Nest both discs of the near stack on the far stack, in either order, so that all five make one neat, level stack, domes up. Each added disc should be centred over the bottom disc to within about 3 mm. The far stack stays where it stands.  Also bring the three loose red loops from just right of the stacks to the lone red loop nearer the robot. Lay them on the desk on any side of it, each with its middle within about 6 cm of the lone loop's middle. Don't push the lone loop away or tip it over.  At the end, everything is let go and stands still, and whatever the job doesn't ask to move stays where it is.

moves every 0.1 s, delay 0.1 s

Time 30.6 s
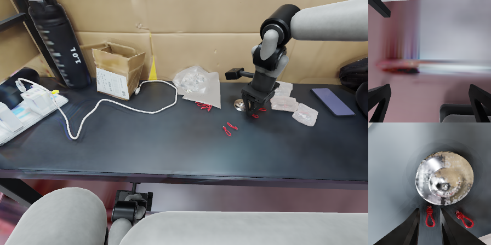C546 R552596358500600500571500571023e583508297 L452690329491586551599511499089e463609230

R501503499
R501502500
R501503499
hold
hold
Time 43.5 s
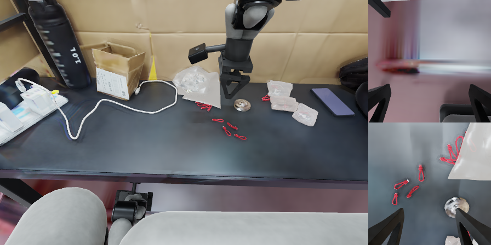C546 R529572354500600500509500600059e578494290 L452690329491586551599511499089e463609230

hold
hold
hold
hold
hold
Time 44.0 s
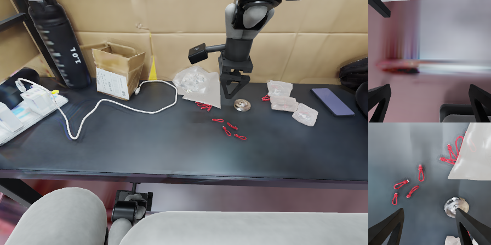C546 R529572354500600500509500600059e578494290 L452690329491586551599511499089e463609230

hold
hold
hold
hold
hold
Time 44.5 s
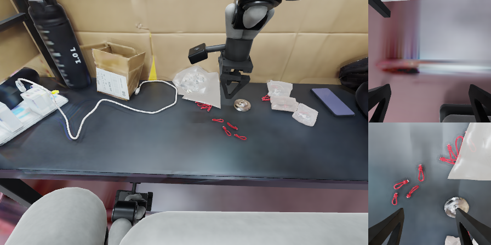C546 R529572354500600500509500600059e578494290 L452690329491586551599511499089e463609230

done
